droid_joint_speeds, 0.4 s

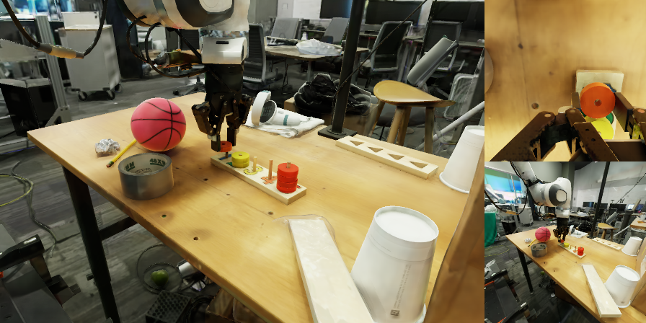R joints 4 17 2 -124 0 141 96, 563 57 49, 0 2 -100, 100 -2 0, 35. Camera 148 -384 305, 65 61 -44, 69 -72 2

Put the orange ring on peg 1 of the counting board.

[0.00, 0.01, 0.00, 0.00, 0.00, 0.01, 0.00, 1.00]
